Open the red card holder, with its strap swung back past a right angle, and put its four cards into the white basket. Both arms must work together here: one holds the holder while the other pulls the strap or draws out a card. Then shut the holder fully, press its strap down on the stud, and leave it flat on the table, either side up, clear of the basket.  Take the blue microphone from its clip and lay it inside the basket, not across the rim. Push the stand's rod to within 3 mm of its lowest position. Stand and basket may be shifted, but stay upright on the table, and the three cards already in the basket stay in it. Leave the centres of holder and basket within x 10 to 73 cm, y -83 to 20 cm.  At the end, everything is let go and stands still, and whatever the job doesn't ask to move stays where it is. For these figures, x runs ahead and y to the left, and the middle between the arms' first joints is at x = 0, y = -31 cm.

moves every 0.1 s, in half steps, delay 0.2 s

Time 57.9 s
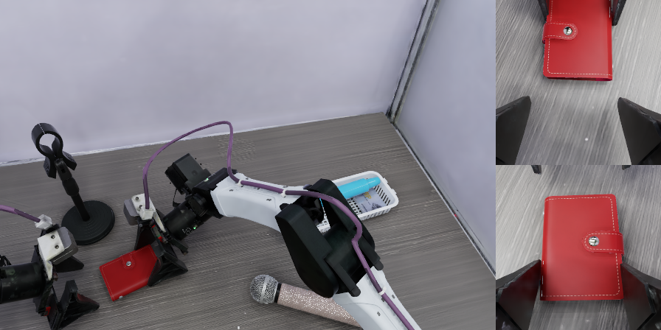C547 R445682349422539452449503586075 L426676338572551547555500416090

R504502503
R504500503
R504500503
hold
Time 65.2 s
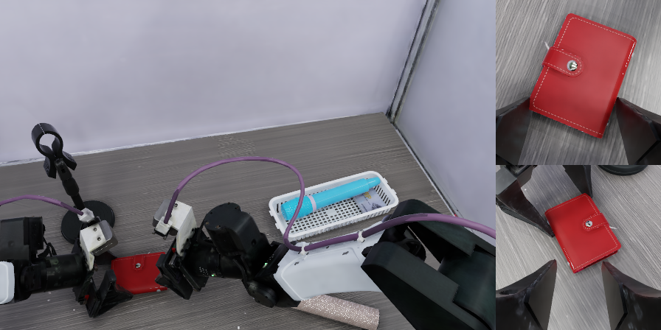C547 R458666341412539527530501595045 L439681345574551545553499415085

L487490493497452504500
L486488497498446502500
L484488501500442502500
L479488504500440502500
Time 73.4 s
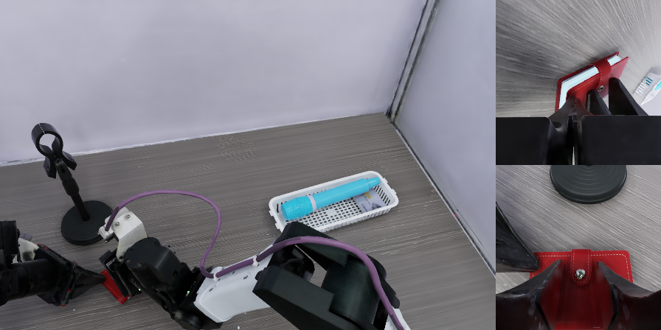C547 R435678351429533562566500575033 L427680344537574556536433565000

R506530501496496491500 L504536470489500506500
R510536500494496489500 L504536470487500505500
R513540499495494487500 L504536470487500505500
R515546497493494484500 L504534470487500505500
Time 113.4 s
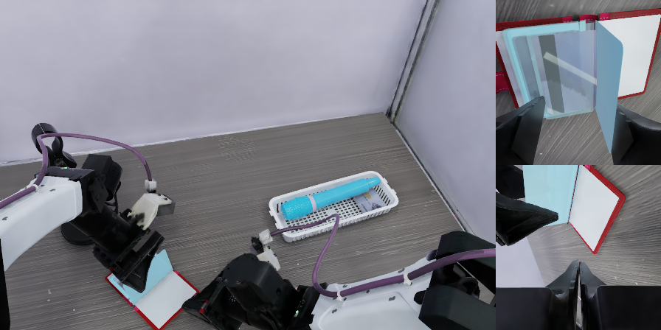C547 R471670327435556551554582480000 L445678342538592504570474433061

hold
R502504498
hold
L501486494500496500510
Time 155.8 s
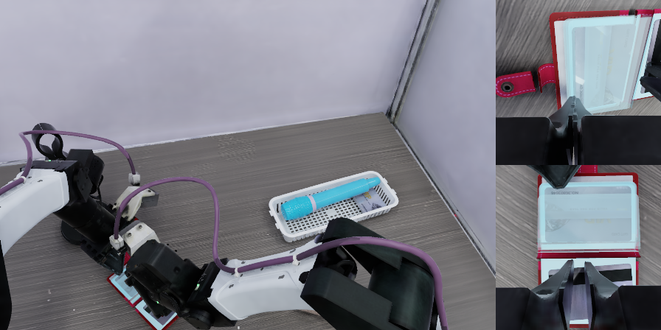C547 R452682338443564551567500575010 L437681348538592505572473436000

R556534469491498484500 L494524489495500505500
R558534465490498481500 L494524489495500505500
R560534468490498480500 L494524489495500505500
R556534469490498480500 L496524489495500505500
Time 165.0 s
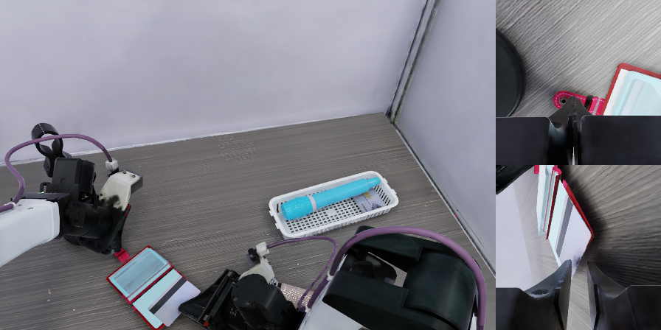C547 R469681330429543555548587494014 L433681362525585546590498456000

L484540478489492504500
L484542478489492504500
R500498500500500500495 L484540478489492504500
R500498500500500500495 L484542478489492504500
R500498500500500500493 L484540478489492504500
L484540478489492504500
R500496500500500500491 L484540478489492504500
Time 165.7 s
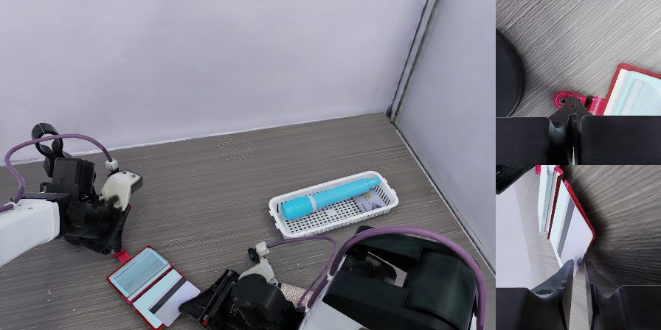C547 R469681330428543555548588494010 L433681362525585546590498456000

R500496500500500500494 L484540478489492504500
R502496498 L484542478489492504500
R507502495 L484542478489492504500
R509490494 L484542478489492504500
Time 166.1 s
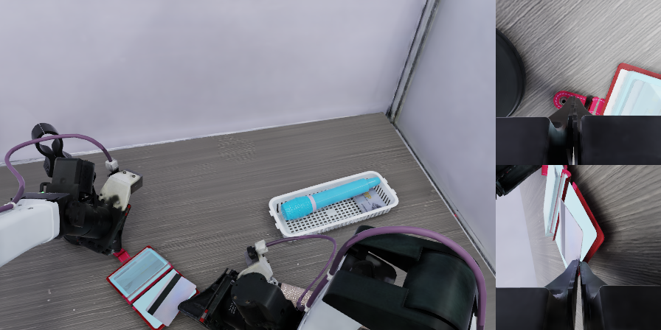C547 R468680330428541555546588495001 L433681362525585546590498456000

R512476492 L484542478489492504500
R515462489 L484542478489492504500
R517452487 L484542478489492504500
R522446482 L484540478489492504500
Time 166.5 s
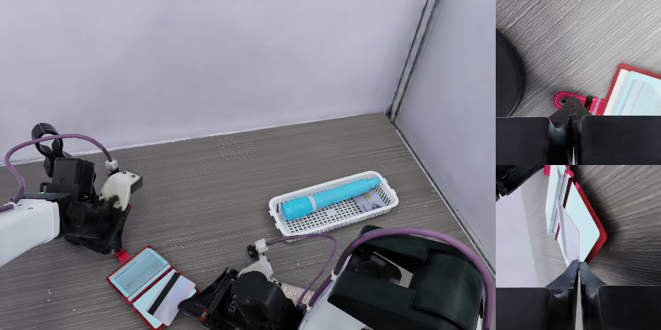C547 R468678330428541555547588495001 L433681362525585546590498456000

R525448479 L484540478489492504500
R525472479495500493500 L484540478489492504500
R523498480493500492500 L484542478489492504500
R520522484494502491500 L484542478489492504500
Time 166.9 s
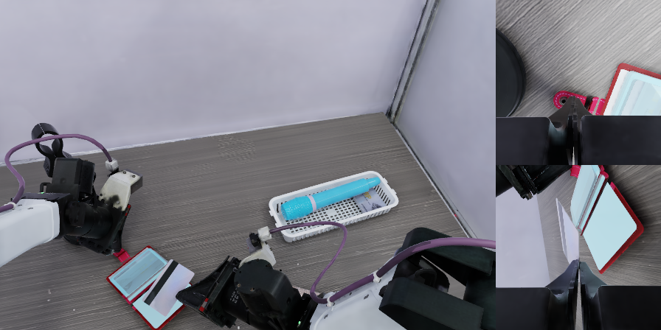C547 R469666330427538556544590496001 L433681362525585546590498456000

R517530485494502491500 L484540478489492504500
R517524487493500492500 L484542478489492504500
R517522489495502493500 L484540478489492504500
R515520489495502493500 L484540478489492504500
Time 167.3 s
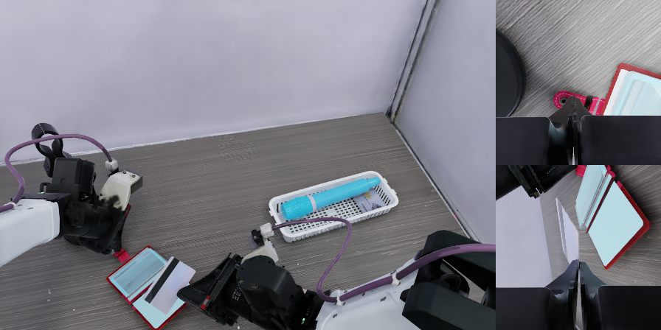C547 R470665329427539556545589496001 L433681362525585546590498456000

R508510491 L484542478489492504500
R503500496 L484540478489492504500
R500492500 L484540478489492504500
R500490500 L484540478489492504500
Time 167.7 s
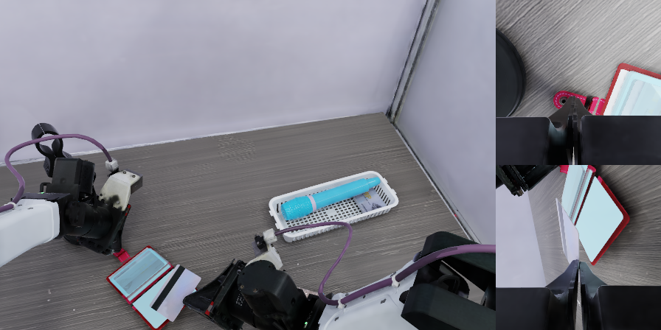C547 R472669328429544555549587493001 L433681362525585547590498456000

R498492500 L484540478489492504500
R498496500 L484542478489492504500
L484540478489492504500
L484542478489492504500
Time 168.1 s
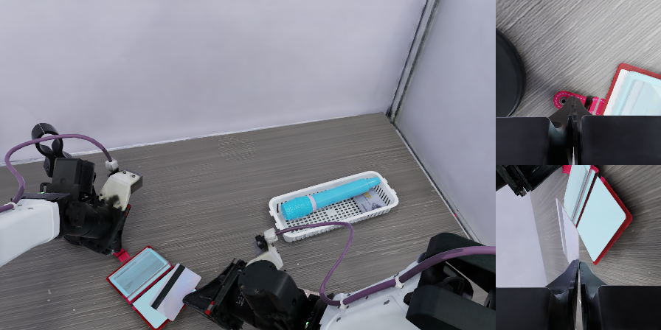C547 R472668328429543556548587493001 L433681362525585547590498456000

L484542478489492504500
R525496519494506501500 L487532483491494502500
R547492538488514500500 L492522488493496503500
R565488548482520500500 L495512493498498502500
R576484557478522499500 L497500495498498502514
R575492550474520499500 L498488498498498500507
R575502544470518496500 L500476498500500500506
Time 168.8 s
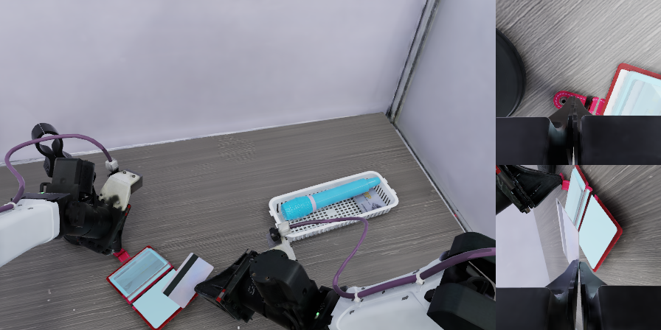C547 R478665334433544560546588487001 L433681362525585547590498456000

R575508540469516493500 L503466495
R573506540468516495500 L501454494498500500505
R569498541470516498500 L501444494498500500505
R566490546472516498500 L502444488494504499516
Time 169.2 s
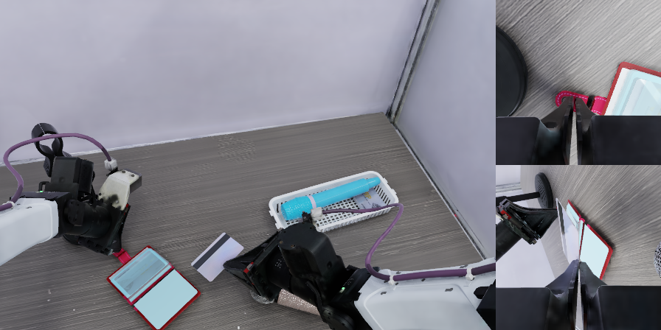C547 R491664343442552563544585471001 L433681362525585546590498456005

R563482550476516499500 L505444485495506497513
R561478551478514499500 L507442485496508497509
R564482548478514499500 L510450480495512495514
R564484546478512499500 L513452476493514494513
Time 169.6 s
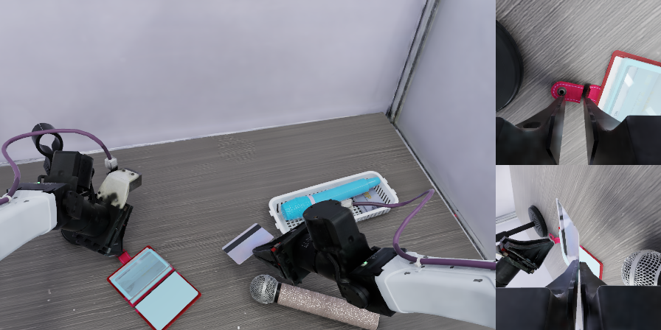C547 R503664351452561563542579456000 L433679359525588540589494455021

R564486546478512499500 L515452479493516494509
R566486546480510498500 L517454477491516494513
R566490546482508496500 L516460473489516494513
R567496543481506494500 L517468469487516493510
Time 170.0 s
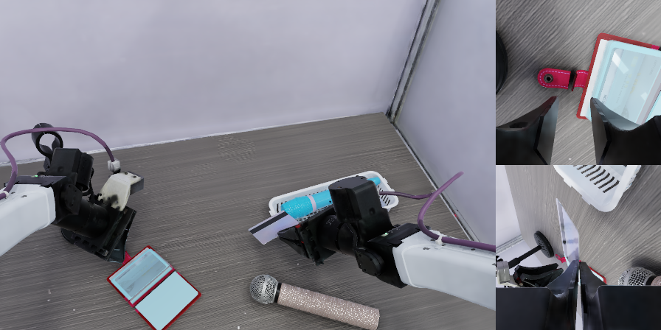C547 R515662359459567562536574443000 L434677355529590532587490451036

R569506543481506492500 L517474467487518493514
R569512541479506492500 L520478465485518493513
R569514541479504492500 L520482465485518493509
R571512541481504492500 L521486466483518492514
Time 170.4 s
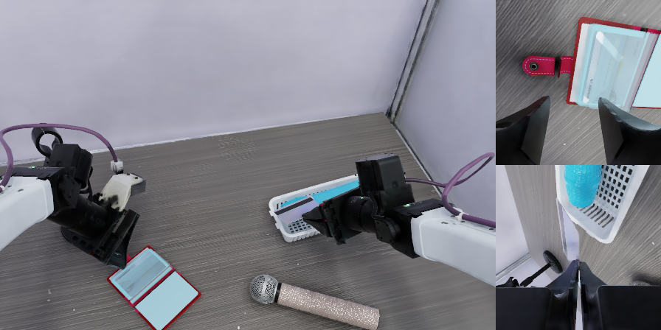C547 R527660367467572561532570436000 L435674350532592523583484446055

R573510544481504492500 L522490462481518494513
R568510539483504492500 L520492463481518494509
R547508528485500495500 L516492471485514495500
R536510522487498495500 L512490480491510494500
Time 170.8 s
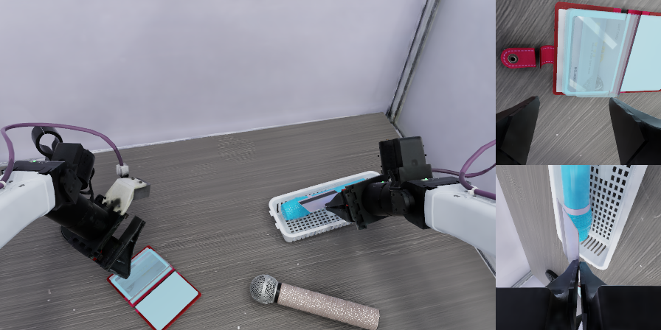C547 R539661374474577558529563429000 L437673346535593514578479442073

R531510519486498497500 L510488490495506495500
R532508521488498498500 L509488496
R532506521490498498500 L509488498
R525506517492498498500 L508490500
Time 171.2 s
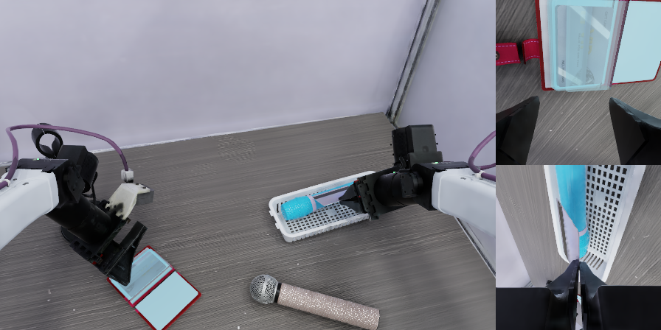C547 R546662378479581555529559425000 L438673343537593508576475440073

R519504514492496498500 L508492500
R518504514492496500500 L506494501
R518504514492498500500 L504496501
R519504514494498501500
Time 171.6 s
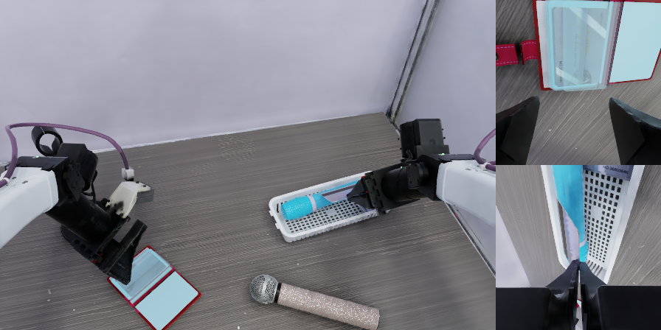C547 R550662380481582553529557423000 L438672343538592508575474439073

R516506513494498501500
R512506511494496501500
R506504509496496501500
R502502509
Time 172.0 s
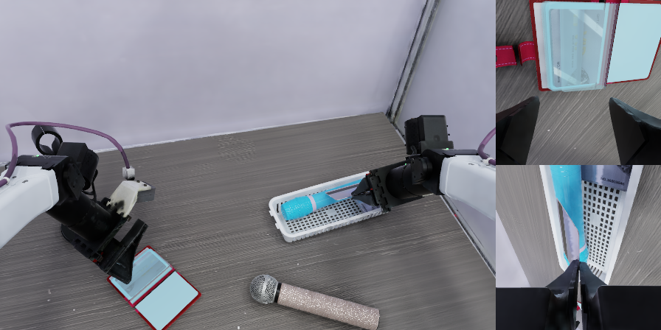C547 R552663381482583552528555421000 L439672343539592507575474439073

R503502507
R503502507
R503502507
R501502506
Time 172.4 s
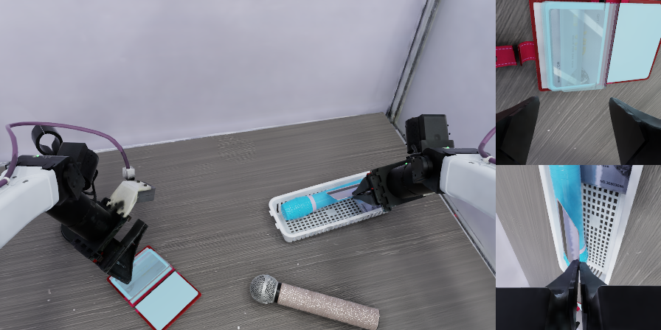C547 R553663381482584552528555421000 L439672343539592507575473439073

R499502504
hold
hold
hold
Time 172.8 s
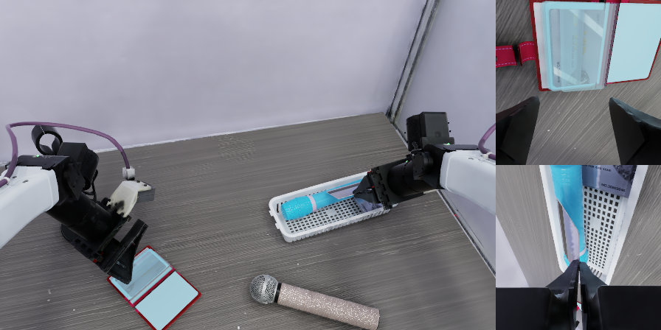C547 R553663382481584551529554421000 L439672343539592507575473439073

hold
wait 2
R502526502493500496500
R501552504485500493500
R501568504481500492500
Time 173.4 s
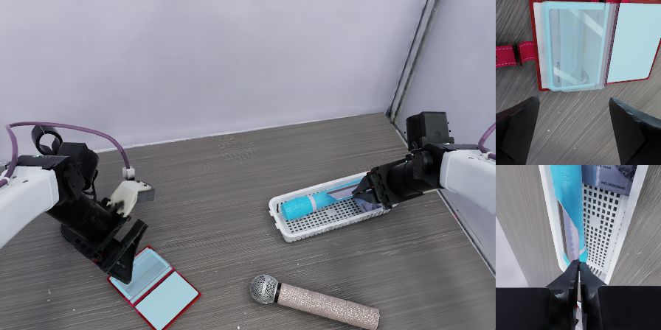C547 R553663382481584550529554421000 L439672343539592507575473439073

R500572500481500492500
R501556494487500493500
R504544493491500492500
R501522494499500494514
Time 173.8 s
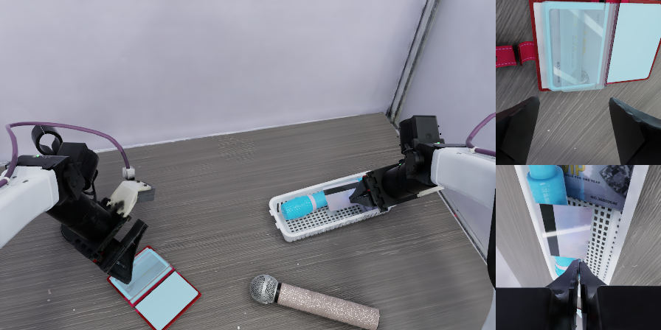C547 R553671384481588544530548417000 L439672343539592507575473439073

R501512496501500494507
R501510496501500494506
R499510496
R499512494
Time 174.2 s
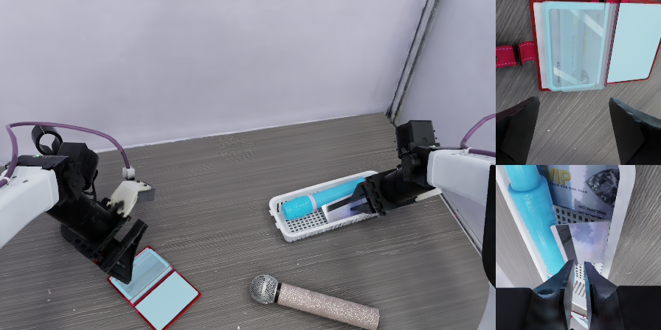C547 R553674383482589542530546416007 L439672343539592507575473439073

R499510494
R499510494
R498506491498500498507
R500500490498500500507
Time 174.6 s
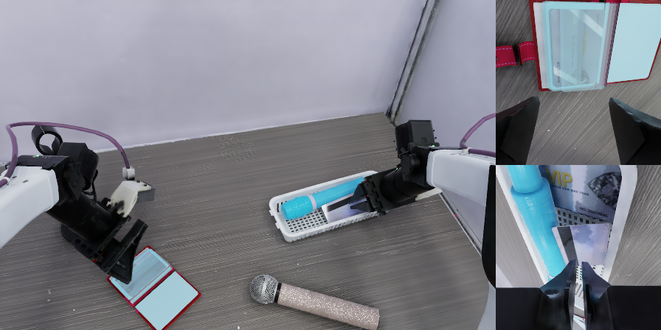C547 R553674384483589543530546417005 L439672343539592507575473439073

R500466490498500500505
R501436486
R479422471504494503500
R456406464511490504500
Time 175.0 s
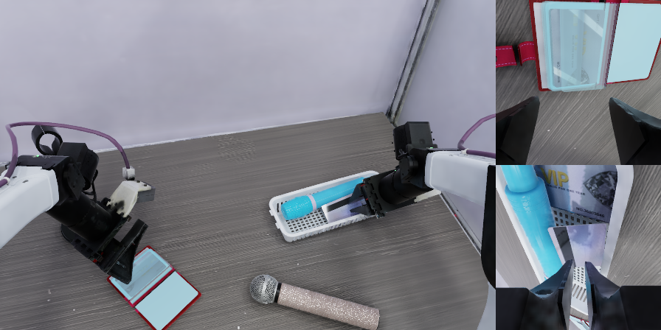C547 R553675383484590541531544416011 L439672343539592507575473439073

R416420444523480507500
R386454419524474511500
R369490401522472513500
R367496411523472515500
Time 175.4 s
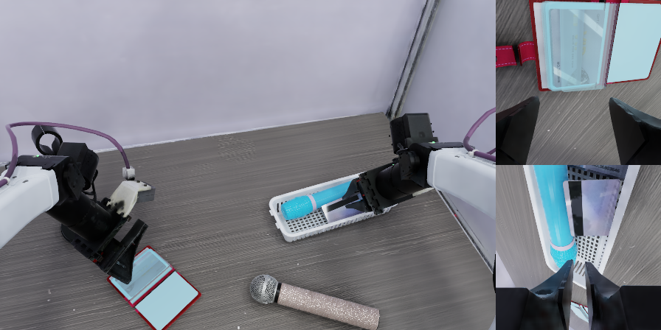C547 R546666377480587545537549421011 L439672343539592507575473439073

R366488427529476518500
R366478435534476521500 L500502500
R368474440536478522500 L500504500
R368474440536480522500 L500508500
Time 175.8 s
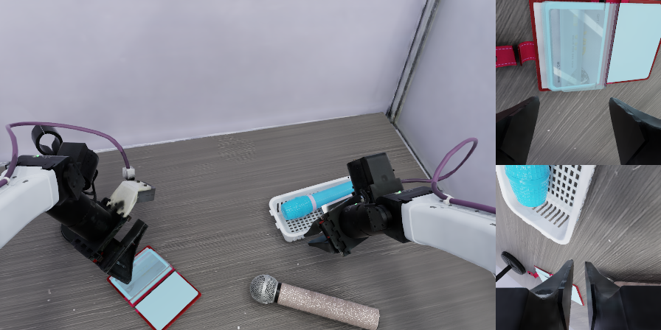C547 R525670358468583545550555433011 L439672343539592507575473439073

R367474442536482524495 L500514498
R365474441534482523495 L500520498
R365474441534482525500 L500528498
R365474443534482525500 L500534498
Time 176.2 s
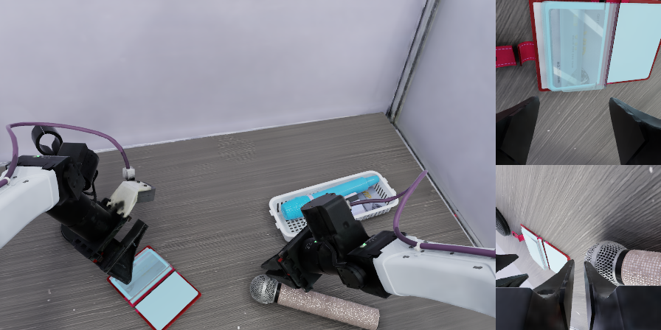C547 R504671343455575548557566451006 L439672343539592507575473439073

R372490449530484521496 L501538496
R379500452525484516500 L501540494
R396510480523488509500 L501532494
R405510505520488504500 L501524496
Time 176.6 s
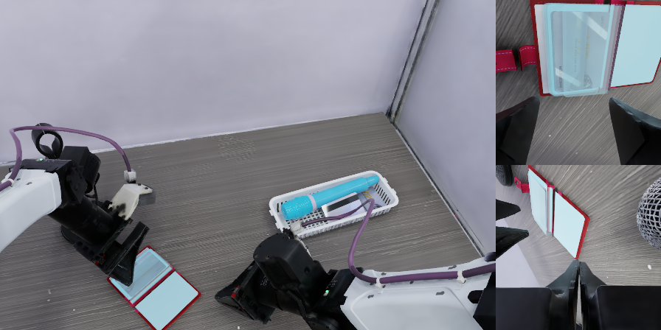C547 R483672329441565549559575472000 L439675344539592507575473439073

R413508537517490497500 L501518496
R419510555518490492500 L501516496
R444500543513492495500 L501516494
R470498528509496496500 L500516492
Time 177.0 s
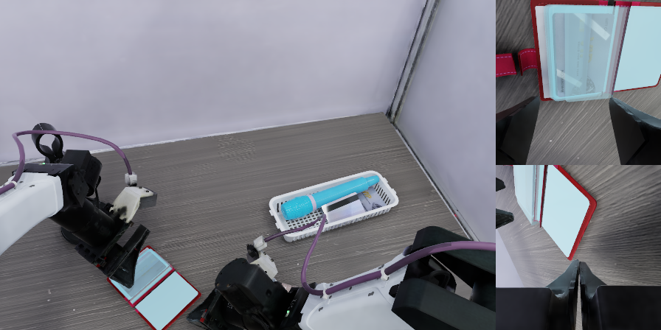C547 R471679326440565547564574481000 L439677344539592507575474439073

R491492514505498497500 L500512492
R493488513 L501508496
R491486514
R489484514
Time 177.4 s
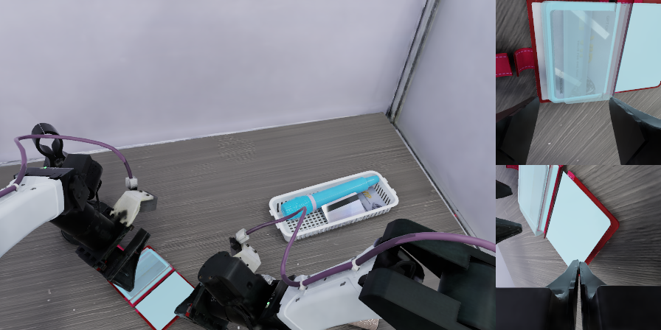C547 R467681329440565547567573486000 L439678343539592506575473439073

R491484514
R496492511
R501498506
R503502505
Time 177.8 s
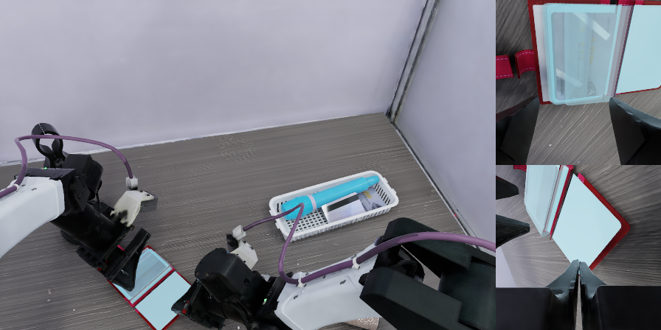C547 R465679330439564547567573487000 L439679343539592507575473439073

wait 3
R498514500
R498528500
R500536500
R500534498
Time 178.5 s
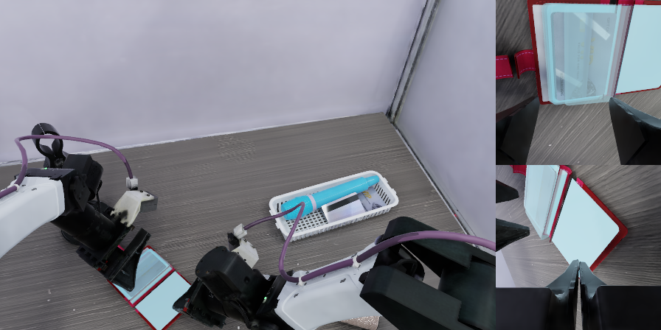C547 R466680331440564548567573486000 L439679343539592507575473439073

R507530495500500500500
R516534491497500493500
R528546485495500487500
R535556481492500482500
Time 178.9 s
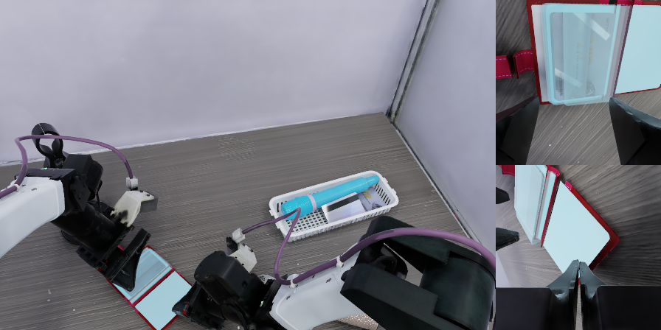C547 R465683331440564548567573486000 L439679343539592507575473439073

R542566476490498478500
R550578474487498473500
R553584470486498470500 L509500498500502500500
R558590467485498466500 L517500495500506500500
R560592468485498466500 L526500493500508500500
R560590468485498466500 L528498494500510500500
R560590468485498466500 L528498494500508500500
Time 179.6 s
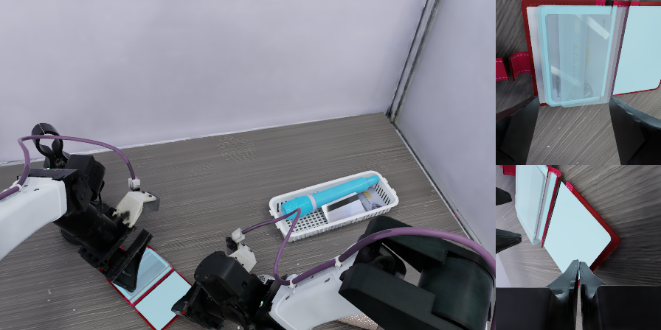C547 R464684331440564548567573487000 L440679343539592506574473438073

R560590468485498466500 L526498493500508500500
R560590468485498466500 L528498494500508500500
R560590468485498466500 L532496492500510500500
R560590468485498466500 L530496494500508498500
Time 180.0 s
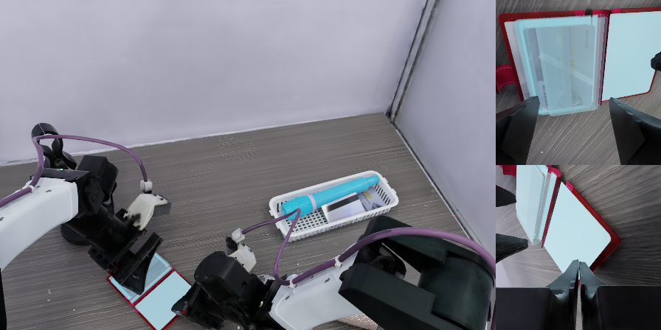C547 R464684331440564548567573487000 L444679342538592505571474435073

R560590468485498466500 L528496494499506494500
R558590467484498468500 L524494495500504492500
R558588469486498469500 L521494496500504492500
R548572473489498475500 L521494496498504491500
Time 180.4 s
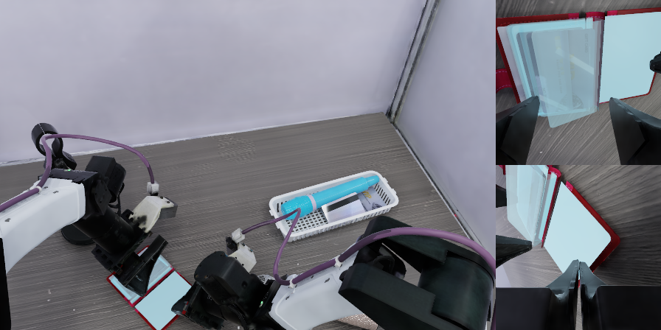C547 R464684331440564548567573487000 L445679341535594504571477433073

R539554478492500480500 L519494496498504491500
R528536483495500487500 L517494495500502492500
R519520488497500493500 L516494499500502492500
R519500486498500498500 L515494499500502492500
